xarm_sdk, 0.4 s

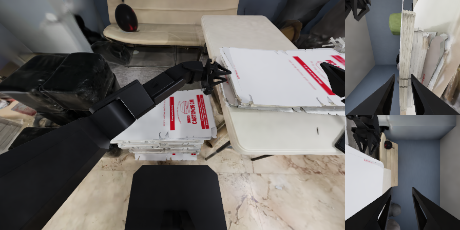R 446 -337 269, 91 42 0, 0 0 100, 43. L 584 -197 96, -4 -100 -6, -2 6 -100, 35. Base. Camera 217 26 408, 50 0 -87, 0 -100 1
right.set_servo_cartesian([445.7, -337.0, 268.6, 90.0, -0.1, 114.6])
right.set_gripper_position(365)
left.set_servo_cartesian([584.4, -197.5, 96.3, -93.6, -1.5, 177.6])
left.set_gripper_position(295)
base.move(0.0, 0.0, 0.0)

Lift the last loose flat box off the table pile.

right.set_servo_cartesian([445.7, -337.1, 268.6, 89.9, -0.1, 114.6])
right.set_gripper_position(370)
left.set_servo_cartesian([586.0, -205.2, 94.1, -93.7, -1.6, 177.8])
left.set_gripper_position(308)
